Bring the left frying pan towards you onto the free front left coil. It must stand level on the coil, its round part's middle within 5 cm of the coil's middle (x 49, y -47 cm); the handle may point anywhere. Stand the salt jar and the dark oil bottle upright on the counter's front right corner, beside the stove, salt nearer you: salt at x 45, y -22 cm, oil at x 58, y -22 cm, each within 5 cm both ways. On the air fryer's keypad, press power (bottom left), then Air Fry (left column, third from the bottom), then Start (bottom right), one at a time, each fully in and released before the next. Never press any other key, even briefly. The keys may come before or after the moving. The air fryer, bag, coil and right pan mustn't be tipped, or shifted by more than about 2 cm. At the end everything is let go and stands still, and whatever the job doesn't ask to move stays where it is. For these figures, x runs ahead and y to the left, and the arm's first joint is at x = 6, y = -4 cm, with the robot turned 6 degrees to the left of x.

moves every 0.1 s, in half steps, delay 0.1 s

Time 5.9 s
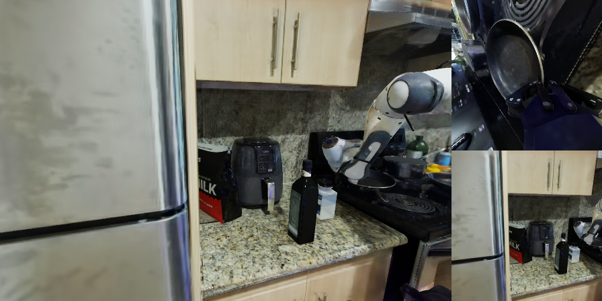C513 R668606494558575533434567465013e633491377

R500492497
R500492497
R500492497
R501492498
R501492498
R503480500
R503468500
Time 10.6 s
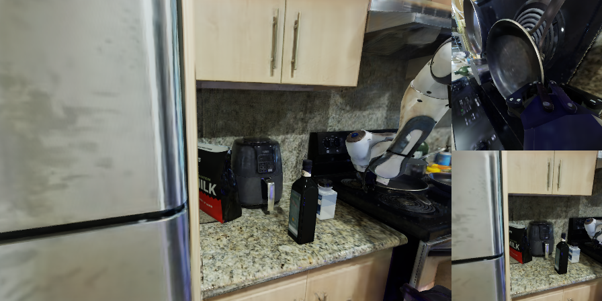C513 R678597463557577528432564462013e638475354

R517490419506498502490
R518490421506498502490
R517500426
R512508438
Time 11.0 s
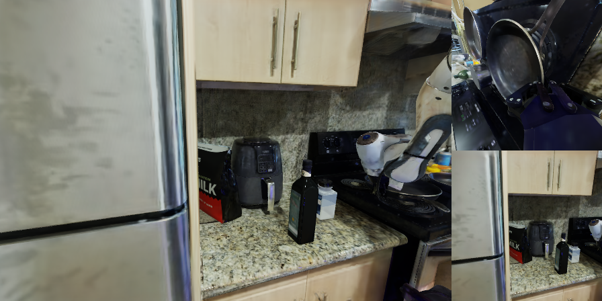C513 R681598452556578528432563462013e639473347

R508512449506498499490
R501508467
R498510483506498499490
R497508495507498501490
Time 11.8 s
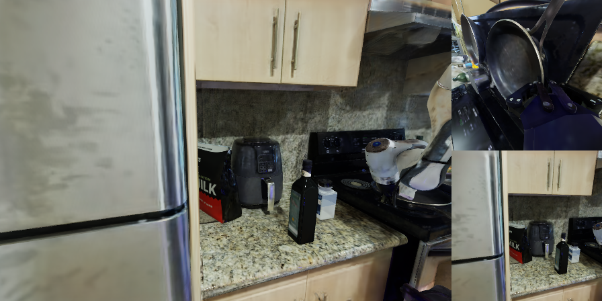C513 R682603444556578529432563462013e641472344

R502522504
R501520506
R502516507
R504512508
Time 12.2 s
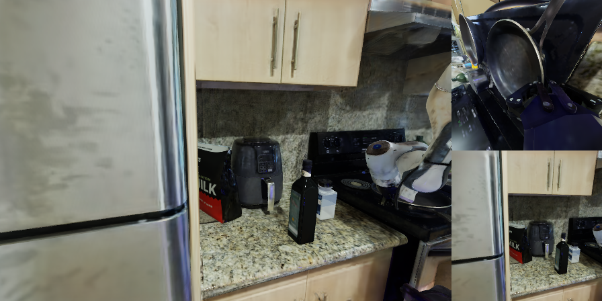C513 R682605443556578529432563462013e641472345

R502508510
R502508510
R502508510
R502508510
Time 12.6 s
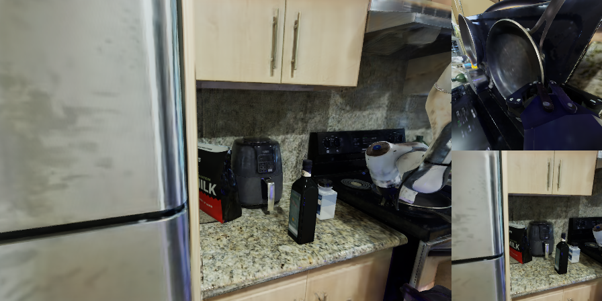C513 R682606443556578529432563462013e641472346

R502508510503500500517
R504506508503500500517
R502506507500500500517
R499512502499500502508
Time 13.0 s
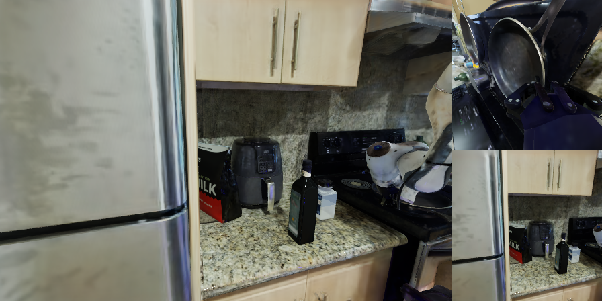C513 R683605444556577531433564463026e641472346

R494520492
R492520491
R492518491
R492512494
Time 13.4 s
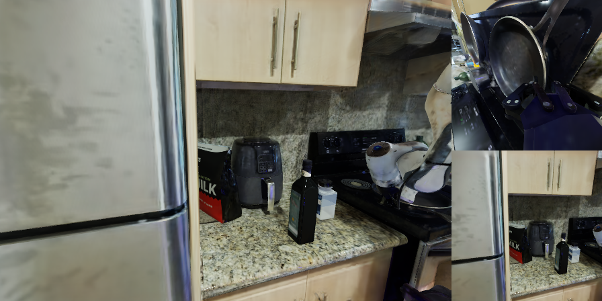C513 R683605445556577531433564463030e641473347

R494506495
R497502497
hold
hold
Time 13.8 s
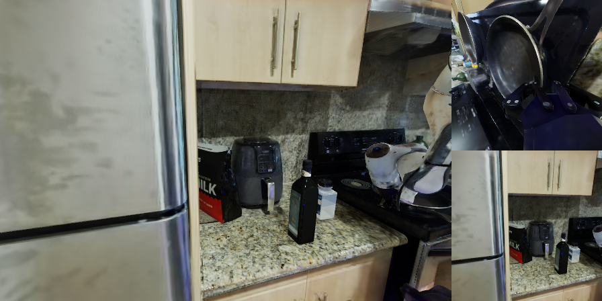C513 R683607444556577530433564462030e641473348

hold
hold
hold
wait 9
R489484491
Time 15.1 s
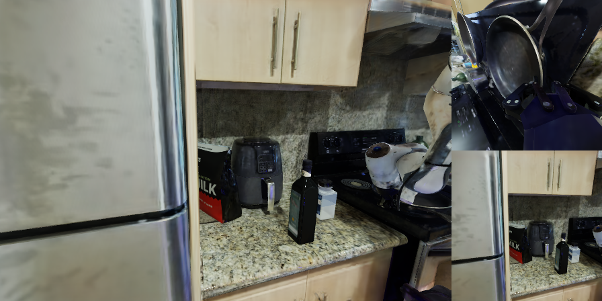C513 R683607444556577530432563463030e641473348

R477468487
R461442476
R445418466
R426396458500498500500
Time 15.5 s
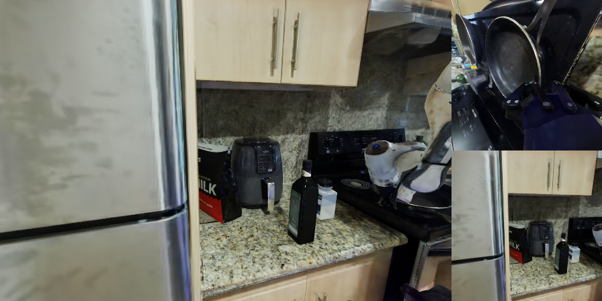C513 R680604444554579530430562464030e640472344

R410382452500498503500
R387384462500502516540
R369392473500504528540
R355404490503506541540
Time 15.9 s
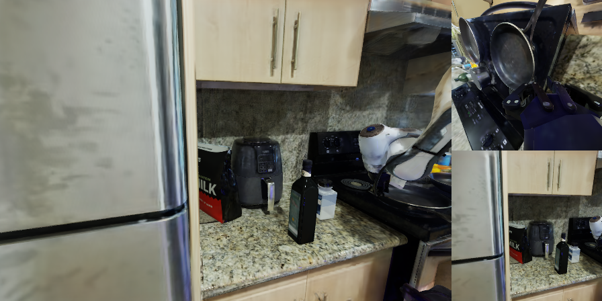C513 R666590441549582529425557467037e639469328

R351414502502506548540
R349422511502508551532
R350422517501508552520
R359424521501508550508
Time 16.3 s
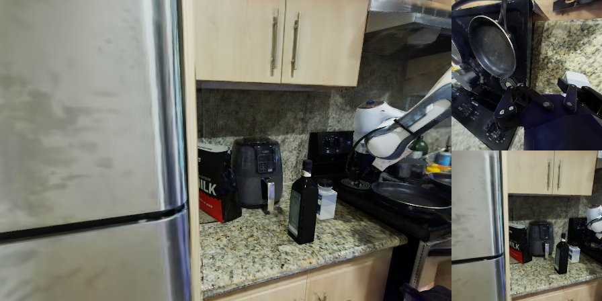C513 R642578441527592530410535473084e641468316

R369428522499508546500
R391438517500506538500
R408446515499504533500
R431458508498502524500
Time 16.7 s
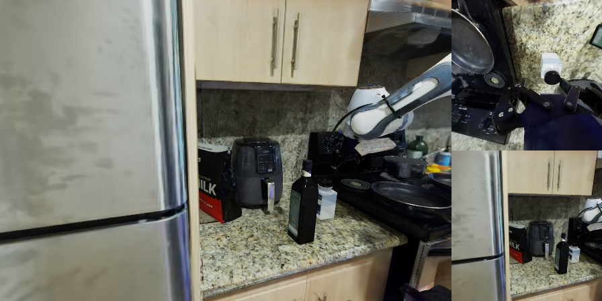C513 R621568445505595531403511479088e643469315

R448466507498500519500
R465474502498498512500
R476480501496496507500
R486484499496496505500
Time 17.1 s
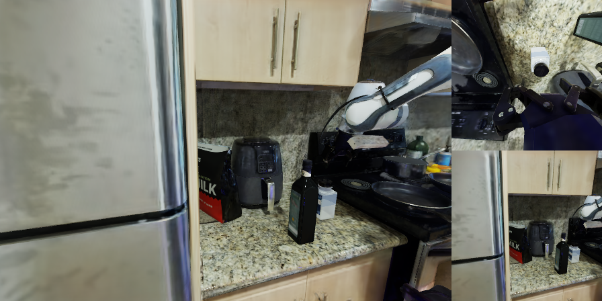C513 R614564446496595531402502481088e644469315

R491488498
R494490498
R495490496497494500500
R495490496497494500500
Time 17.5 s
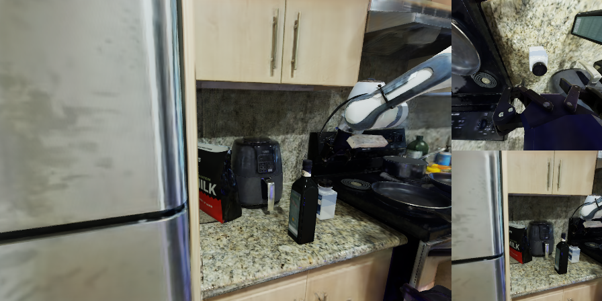C513 R613564447494595531402500482088e644469315

R495490496497494500500
R495490496
R497492497
R498496499
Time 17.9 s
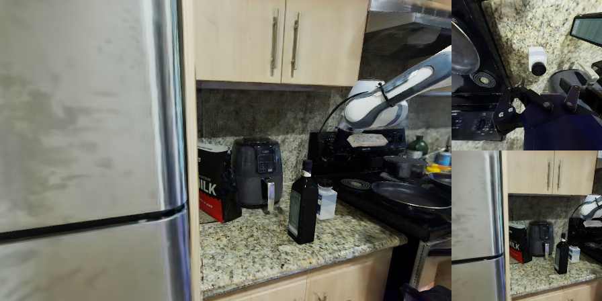C513 R612563446493595530402500480088e644469315

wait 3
R499514504
R496528507
R496552515
R494574523
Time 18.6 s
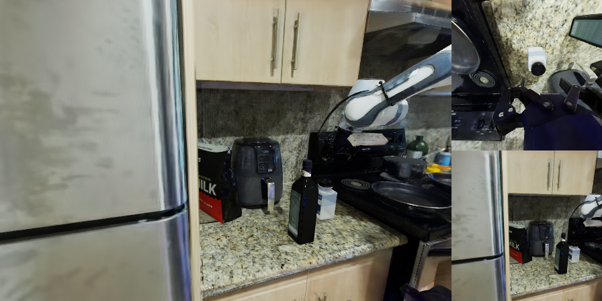C513 R612563446493595530402499479088e645469315

R492592532
R491602536
R492598538
R492590535
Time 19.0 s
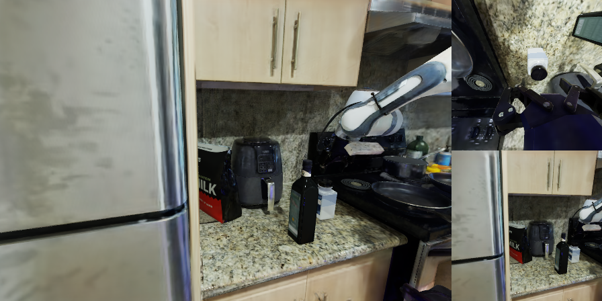C513 R611573448492595529402499479088e642468321

R495574532
R496562527
R497548523
R498538519
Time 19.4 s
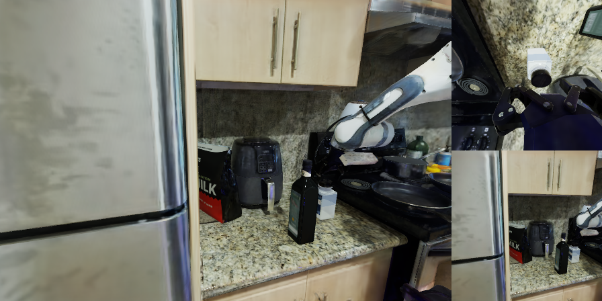C513 R610582451493595529402499479088e638469329

R499528517
R497522516
R499518514
R499518514
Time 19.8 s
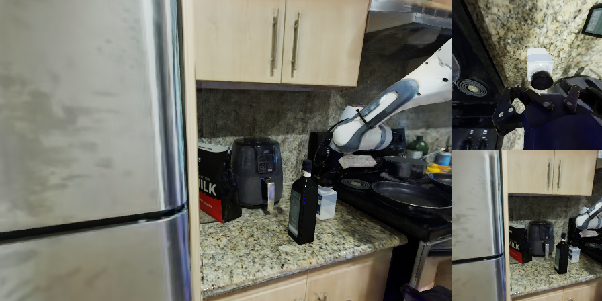C513 R610584451493595529402499479088e637469331

R499516514
R499518514
R498516512
R501514508
R501506506501500498460
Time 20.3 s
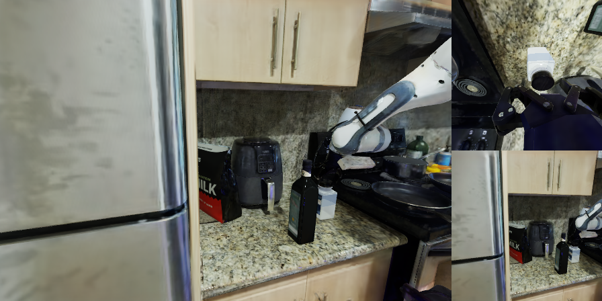C513 R610586452493595530402499479088e636469333

R500500503501500498460
R499494502501500498460
R500494500500500500460
R501494498498500499460
